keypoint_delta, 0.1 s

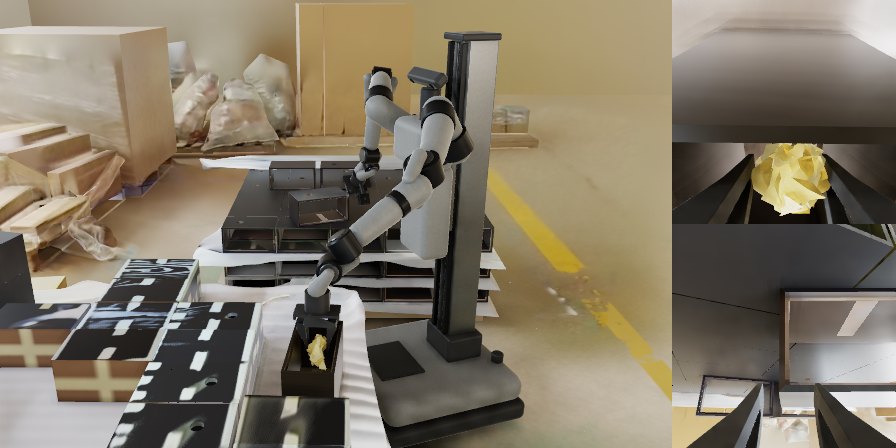R 63 756 2406, -21 80 57, -94 0 -35, 31. L -42 756 1262, 0 100 -7, 100 -1 -8, 42. Camera 851, 0 34 94, 100 0 0

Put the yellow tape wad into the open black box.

R500500500504500502495500499 L500510499493500501502498501
